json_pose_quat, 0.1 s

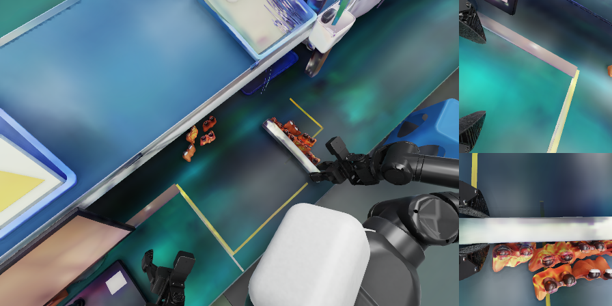R 155 -362 23, 36 12 -92, 1 -99 -12, 38. L 294 261 92, 56 -12 -82, -75 -48 -44, 92. Camera 214 40 1007, 22 -19 -96, -65 -76 0
{"right": {"position": [0.155, -0.362, 0.023], "rotation": [0.060, -0.981, 0.006, -0.184], "gripper": 0.038}, "left": {"position": [0.294, 0.261, 0.092], "rotation": [0.100, -0.813, 0.499, -0.283], "gripper": 0.092}}

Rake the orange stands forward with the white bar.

{"right": {"position": [0.154, -0.382, 0.021], "rotation": [0.052, -0.982, 0.008, -0.182], "gripper": 0.033}, "left": {"position": [0.294, 0.261, 0.091], "rotation": [0.100, -0.814, 0.498, -0.283]}}
